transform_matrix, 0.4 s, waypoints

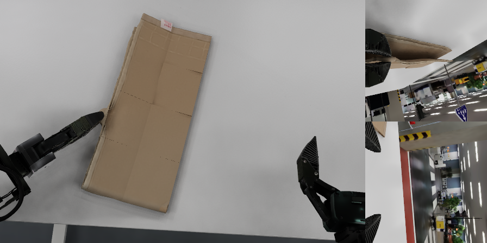R 438 -256 169, 99 1 -12, 0 -100 -8, 96. L 479 175 57, 69 -67 -27, -7 -43 90, 9. Camera 147 -12 866, 38 3 -92, 7 -100 0
right matrix: 0.120 0.001 0.993 0.438 -0.082 -0.997 0.011 -0.256 0.989 -0.083 -0.120 0.169; gripper: 0.096
left matrix: 0.722 -0.066 0.689 0.479 0.601 -0.433 -0.672 0.175 0.343 0.899 -0.273 0.057; gripper: 0.009

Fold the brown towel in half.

left matrix: 0.720 -0.077 0.690 0.480 0.599 -0.432 -0.674 0.173 0.350 0.898 -0.265 0.059; gripper: 0.000
